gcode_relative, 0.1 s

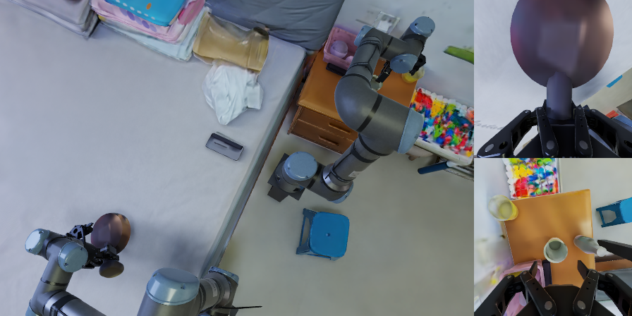R -113 -914 161, 0 0 -100, 0 100 0, 87. L 441 344 135, -47 1 -89, -51 -82 26, 50. Camera 71 23 1341, 14 -22 -97, -86 -52 0

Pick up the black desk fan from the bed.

T1 G91 G1 X0.0 Y0.0 Z0.0 A0.0 B0.0 C0.0 S87.6
T2 G91 G1 X-8.9 Y-11.3 Z0.8 A-3.7 B1.8 C-5.0 S9.4
